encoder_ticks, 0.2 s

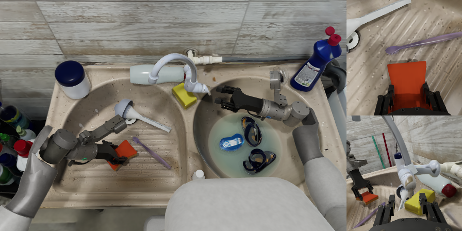R joints 27 23 -19 -60 38 -1 73, 500 -73 95, 23 96 13, 96 -21 -17, 43. L joints 5 62 6 -114 -21 55 -53, 351 261 -30, 23 -43 -87, -78 -62 10, 48. Camera 64 81 806, 46 0 -89, -1 -100 0
2350,2306,1827,1363,2480,2034,2883,43,2102,2749,2113,753,1811,2678,1449,48

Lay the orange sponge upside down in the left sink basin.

2349,2307,1830,1362,2488,2037,2874,43,2114,2755,2134,779,1798,2660,1475,36
